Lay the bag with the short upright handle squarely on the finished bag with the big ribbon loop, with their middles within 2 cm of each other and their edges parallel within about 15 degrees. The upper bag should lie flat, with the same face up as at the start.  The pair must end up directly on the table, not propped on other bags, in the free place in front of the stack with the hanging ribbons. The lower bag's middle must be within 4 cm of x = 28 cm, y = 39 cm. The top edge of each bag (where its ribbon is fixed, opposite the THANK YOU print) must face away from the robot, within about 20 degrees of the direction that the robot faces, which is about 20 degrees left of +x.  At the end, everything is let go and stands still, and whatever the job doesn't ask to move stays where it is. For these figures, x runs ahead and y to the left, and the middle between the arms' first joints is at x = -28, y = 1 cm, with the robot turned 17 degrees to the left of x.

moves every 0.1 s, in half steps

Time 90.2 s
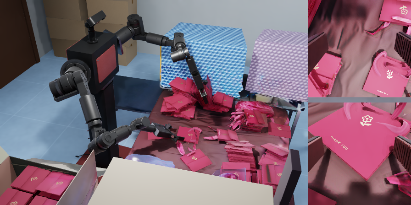C535 R540816621576552539545501411085e430746519 L579772653537593503513498401085e538699729

R504496492
R502498493
R502500493
R502500495
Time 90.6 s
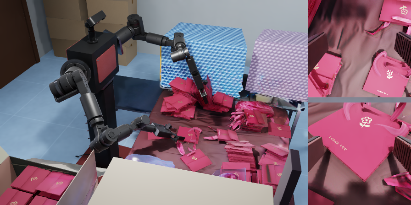C535 R541815620576552539546500411085e433742517 L579772653537593503513498401085e538699729

hold
hold
hold
hold
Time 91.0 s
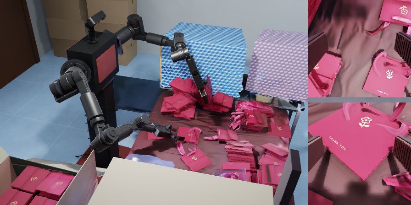C535 R541815620576552539546500411085e435741517 L579772653537593503513498401085e538699729

hold
hold
R499508496
R496516495501502502500
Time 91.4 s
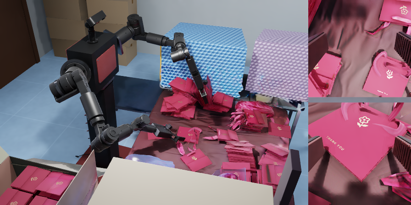C535 R541816620576552539546499411085e435741517 L579772653537593503513498401085e538699729

R499518496
R502516499
R503516501
R501514502
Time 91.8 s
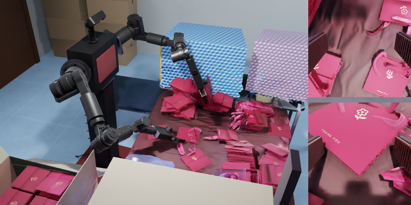C535 R541819619576553538545500411085e434743518 L579772653537593503513498401085e538699729

R504508505
R507504506
R508502505
R506502504
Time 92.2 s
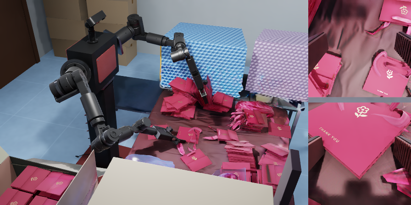C535 R542821620576553538545500411085e434743519 L579772653537593503513498401085e538699729

R506500504
R508500504
R507500502
R505500502
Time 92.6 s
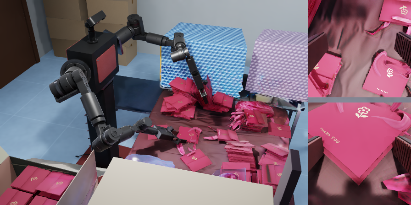C535 R544821620576553538545500411085e435743520 L579772653537593503513498401085e538699729

R505500502
R505500502
R505500502
R503500503
